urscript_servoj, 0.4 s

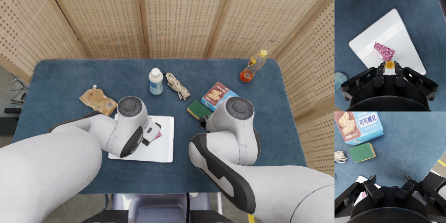R joints 10 -7 -3 -155 0 149 21, 402 -201 135, 1 0 -100, -85 -52 -1, 85. L joints -15 11 -6 -145 4 157 55, 430 83 71, 1 1 -100, -82 57 0, 27. Camera 230 -12 877, 36 -2 -93, 0 -100 3
servoj([0.1673, -0.1198, -0.0527, -2.7108, -0.0067, 2.5992, 0.3614]) # right
rq_move(0) # right
servoj([-0.2543, 0.1988, -0.1050, -2.5352, 0.0738, 2.7410, 0.9614]) # left
rq_move(174) # left

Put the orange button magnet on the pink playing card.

servoj([0.1673, -0.1198, -0.0525, -2.7108, -0.0067, 2.5992, 0.3629]) # right
servoj([-0.2551, 0.3354, -0.1657, -2.4330, 0.1374, 2.7563, 1.1940]) # left
rq_move(254) # left
